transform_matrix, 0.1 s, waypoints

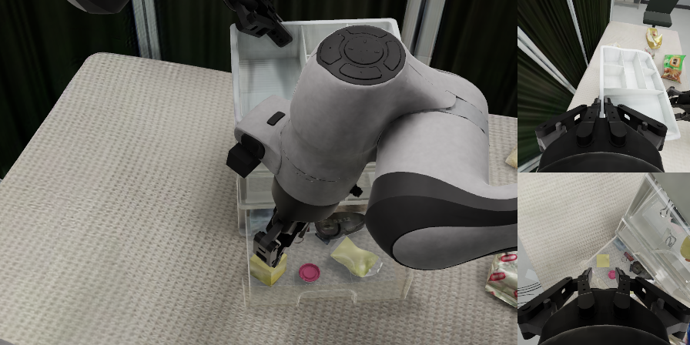R 364 84 97, 11 19 -98, 91 -41 2, 47. L 591 147 231, 17 -58 -79, -96 -28 0, 5. Camera -130 0 769, 65 16 -74, 23 -97 0
right matrix: 0.401 0.910 0.108 0.364 0.891 -0.414 0.187 0.084 0.215 0.021 -0.976 0.097; gripper: 0.047
left matrix: 0.226 -0.959 0.173 0.591 -0.760 -0.285 -0.585 0.147 0.610 0.001 -0.793 0.231; gripper: 0.005

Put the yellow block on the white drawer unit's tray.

right matrix: 0.326 0.942 0.080 0.372 0.926 -0.335 0.172 0.088 0.189 0.019 -0.982 0.086
left matrix: 0.233 -0.956 0.178 0.591 -0.755 -0.294 -0.586 0.147 0.613 0.002 -0.790 0.231; gripper: 0.000
